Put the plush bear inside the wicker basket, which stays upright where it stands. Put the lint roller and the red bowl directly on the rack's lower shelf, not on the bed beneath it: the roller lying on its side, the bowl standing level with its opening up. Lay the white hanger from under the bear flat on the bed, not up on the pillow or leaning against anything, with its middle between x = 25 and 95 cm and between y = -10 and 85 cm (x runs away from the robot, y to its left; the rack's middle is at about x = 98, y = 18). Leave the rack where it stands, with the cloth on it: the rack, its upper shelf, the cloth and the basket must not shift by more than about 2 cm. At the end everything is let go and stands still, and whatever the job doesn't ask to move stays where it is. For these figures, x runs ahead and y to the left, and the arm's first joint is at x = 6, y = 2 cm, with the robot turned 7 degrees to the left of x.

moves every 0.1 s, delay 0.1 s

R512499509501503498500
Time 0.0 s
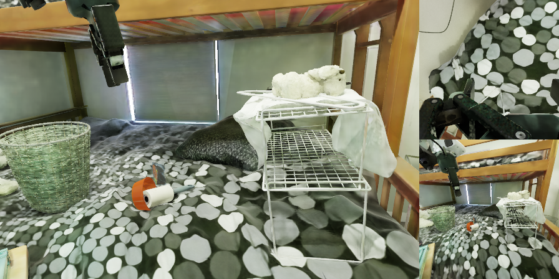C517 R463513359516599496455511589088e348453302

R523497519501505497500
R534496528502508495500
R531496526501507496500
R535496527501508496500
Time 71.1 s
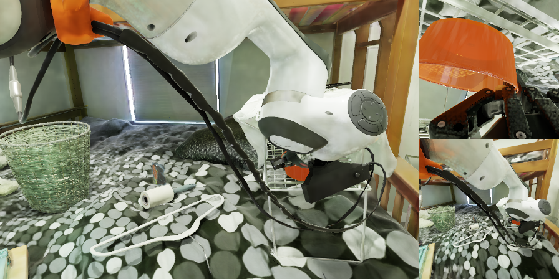C517 R546571414491555583406522475008e458479315

R505508501
R505507501
R504505501
R502502501501500499521
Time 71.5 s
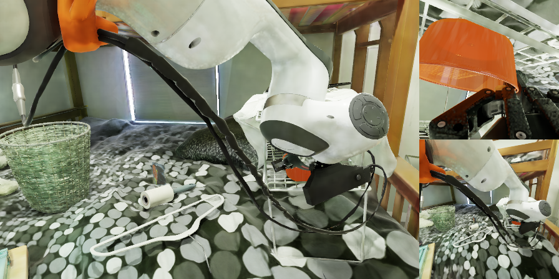C517 R547572414491555583406522475008e458480315

R500502500500499500521
R499502499500499500519
R499500500500500500511
R499498500
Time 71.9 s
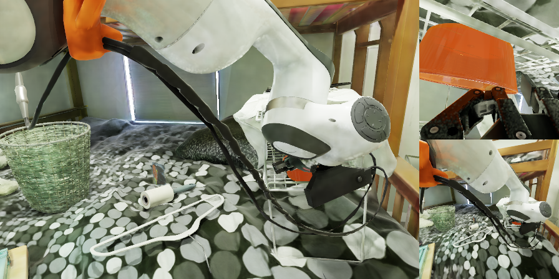C517 R548573414491555583406522475027e459481315

R499497500
R499497500
R499497500
R498497500
R498498500
R498498500
R498498500
R498498500
R498498500
R498498500
R498499500
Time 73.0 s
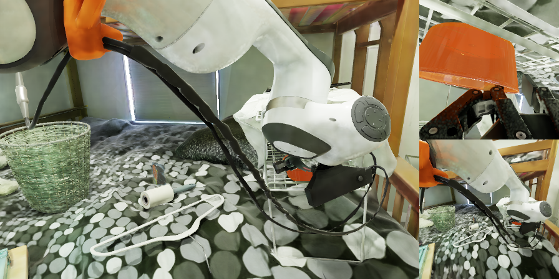C517 R548573414491555583406522475029e459481315

R498500500
R498500500
hold
hold
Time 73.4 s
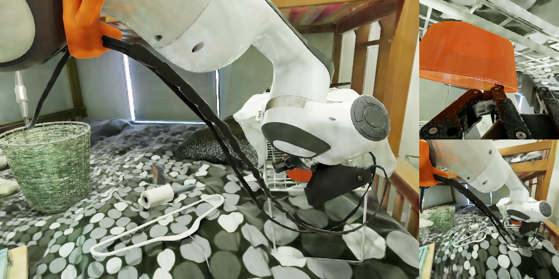C517 R548573414491555583406522475029e459481315

hold
hold
hold
R500491496
R500481494
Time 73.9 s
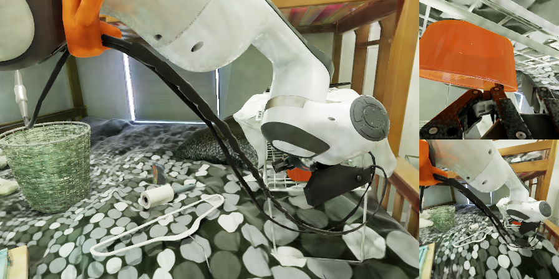C517 R548572414491555583406522475029e459480315

R500473491
R499468490
R503471490501505504500
R507476490501511507500
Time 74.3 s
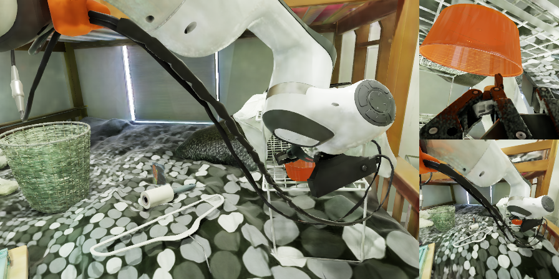C517 R549566412492555583406524476029e457477315

R511485492501517510500
R516493492501522511500
R518498494500524512500
R519500494500525512500
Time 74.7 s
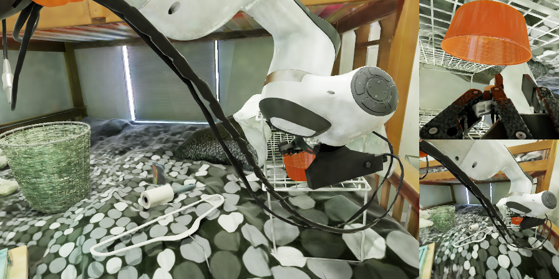C517 R553561410500553585402518489029e454473314

R519500495500526512505
R520499495501526512505
R520500495501526513500
R521500495501526513500
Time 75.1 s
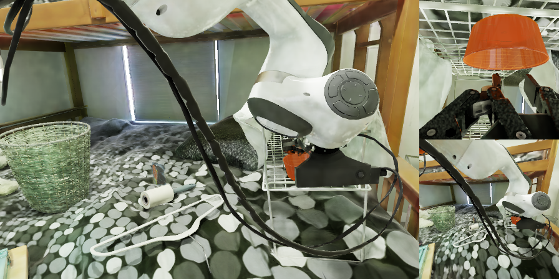C517 R560561407518553583402506517034e453471315

R521501496501526512500
R521501498501526512500
R521501498501525512500
R521501498501524512500
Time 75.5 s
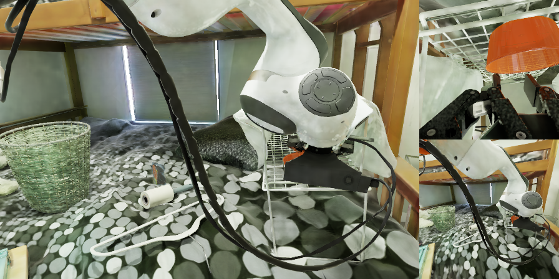C517 R566562405533555577410495542034e452470317

R520504500501520510500
R519507503501517508500
R517511507502512506500
R516513509502508504500
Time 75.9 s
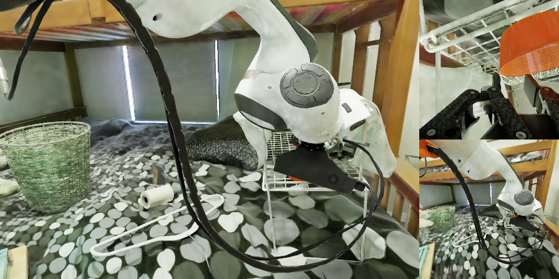C517 R569563404542559570420488558034e452471321

R514512509502505502500
R515513509502503501500
R515513509502503501500
R515512508502502501500
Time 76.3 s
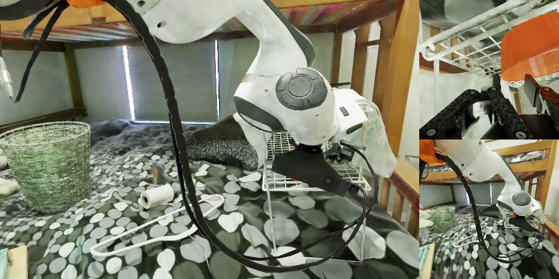C517 R570566406543559568422486561034e453472322

R514512509
R514512509
R513511509
R513511509
